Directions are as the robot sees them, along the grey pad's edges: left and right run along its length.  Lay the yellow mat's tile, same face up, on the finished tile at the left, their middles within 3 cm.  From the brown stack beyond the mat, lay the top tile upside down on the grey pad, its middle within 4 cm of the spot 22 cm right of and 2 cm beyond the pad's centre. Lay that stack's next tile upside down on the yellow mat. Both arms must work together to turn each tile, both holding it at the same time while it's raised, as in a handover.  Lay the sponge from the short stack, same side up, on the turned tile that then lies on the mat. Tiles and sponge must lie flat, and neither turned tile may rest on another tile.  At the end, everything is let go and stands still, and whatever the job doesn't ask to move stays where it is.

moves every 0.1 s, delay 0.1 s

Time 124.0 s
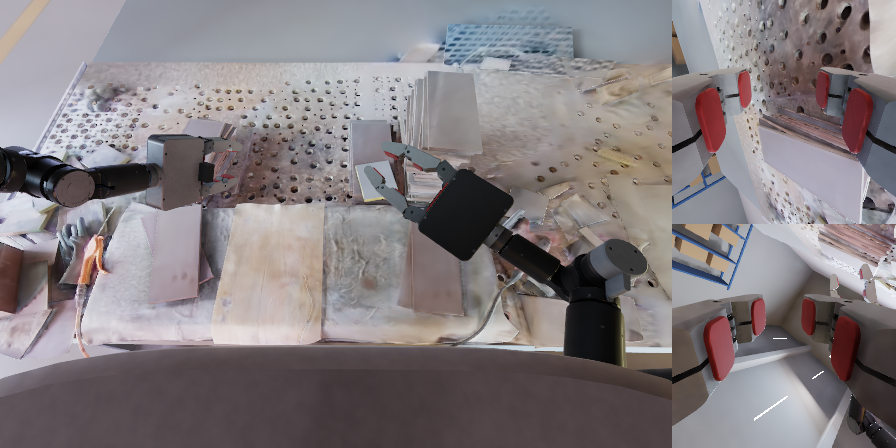C562 R520633361425500566442547433054e571614242 L428669388526569567474572436073e375548295 E500561

hold
hold
R500500500500500500505
hold
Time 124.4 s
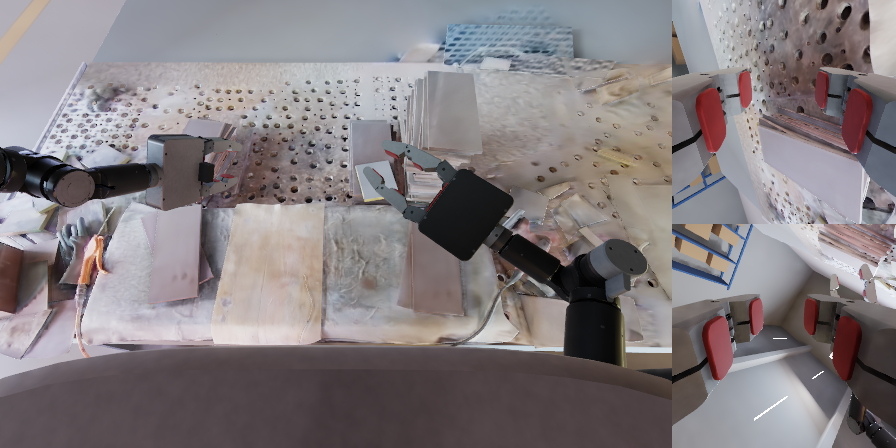C562 R520633361425500566442547433052e571614242 L428669388526569567474572436075e375548295 E500561

hold
hold
R499500500500500500507
hold
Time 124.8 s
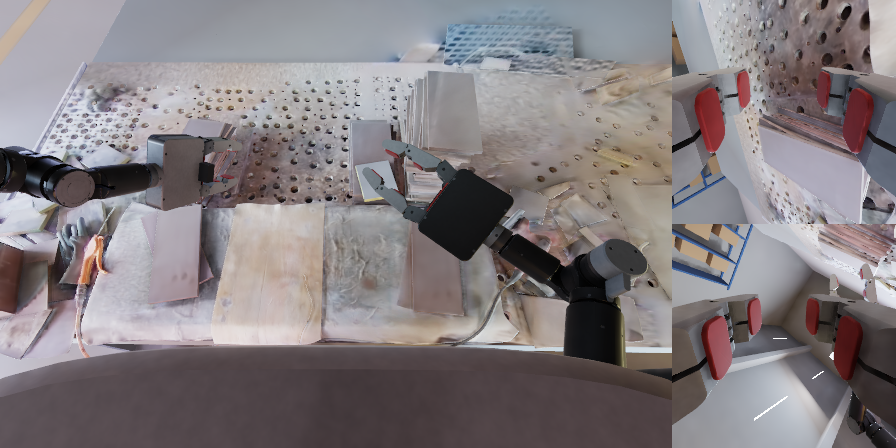C562 R520633361425500566442547433053e571614242 L428669388526569567474572436076e375548295 E500561

hold
R500500500500500500505
R500500500500500500505
hold
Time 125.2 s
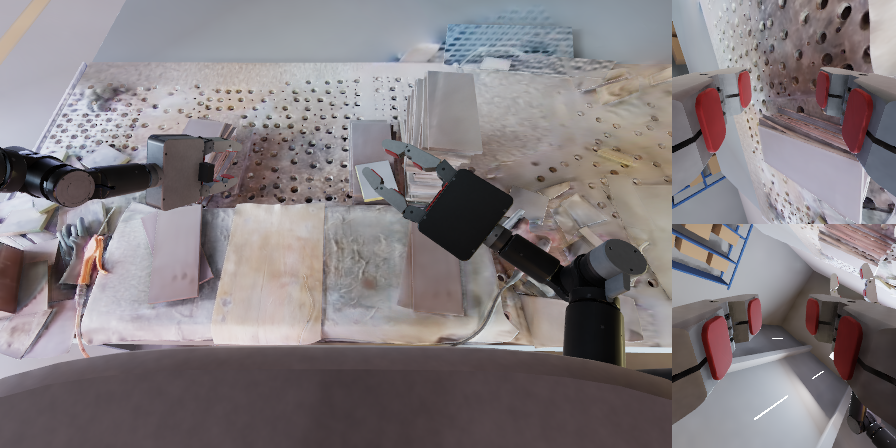C562 R520633361425499566442547433052e571614242 L428669388526569567474572436074e375548295 E500561

hold
R499500500500500500508
hold
hold
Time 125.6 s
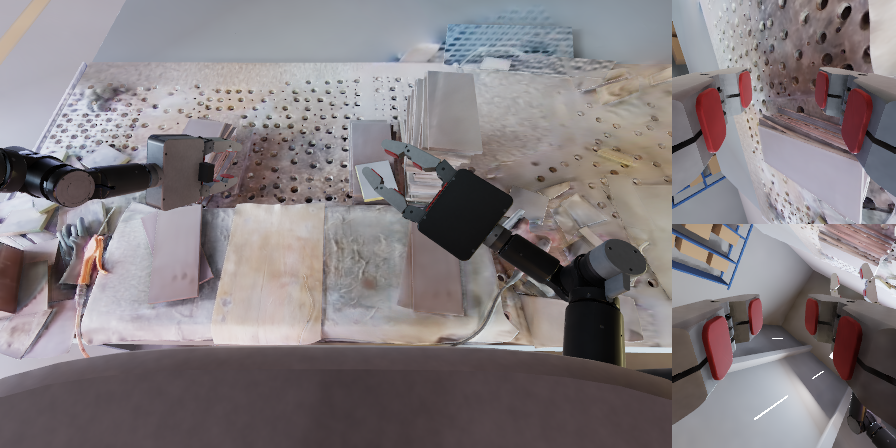C562 R520633361425499566442547433049e571614242 L428669388526569567474572436075e375548295 E500561

R500500500500500500505
R500501500500500500505
L499500500500499500505
B503502506
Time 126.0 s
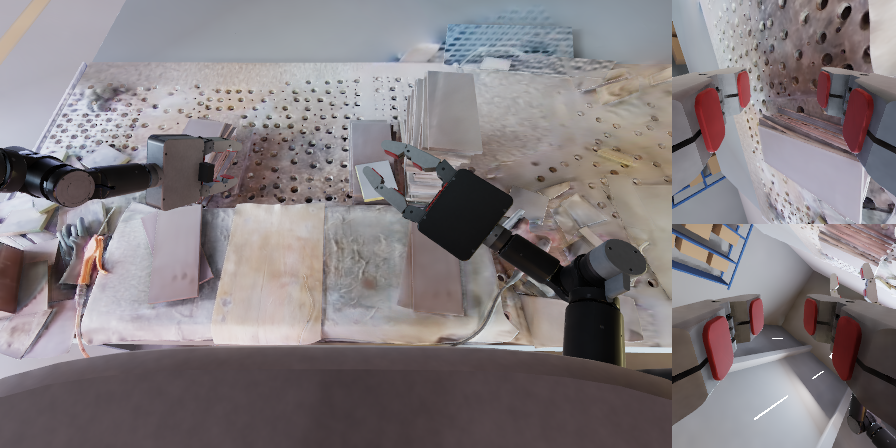C562 R520633361425499566442547433047e571614242 L428669387526569567474572436076e375548295 E500561

R499500500500500500507 B505505511
B508507516
B510509519
B510509521
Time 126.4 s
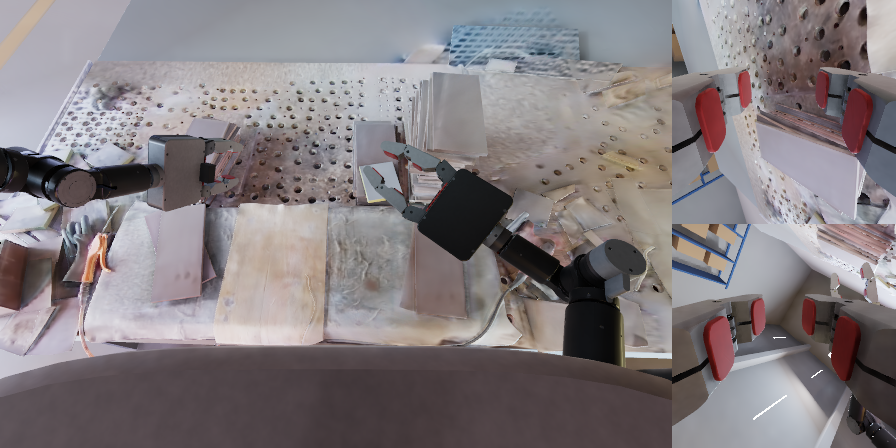C562 R519633361424499565442547433046e570613243 L427669387526570567475572435074e375548295 E500561

R500500500500500500507 B510510521
B510510521
B511510521
R500500500500500500507 B511509521
